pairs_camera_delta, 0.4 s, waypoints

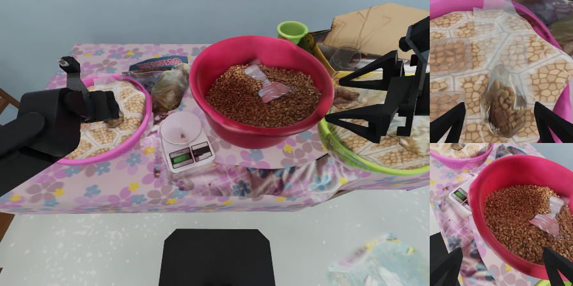R 222 -77 306, -65 -12 75, 50 -81 30, 85. L -307 -93 474, -13 -17 98, 98 -17 11, 73. Base. Camera 529, 1 -51 -86

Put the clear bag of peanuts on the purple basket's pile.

R: position x=+0 y=+0 z=+0 grip=+1 | L: position x=+7 y=-5 z=-63 rotation rx=+0.4 ry=+0.0 rz=+0.4 grip=+1 | base forward=+0 left=+0 turn_left=+0.0
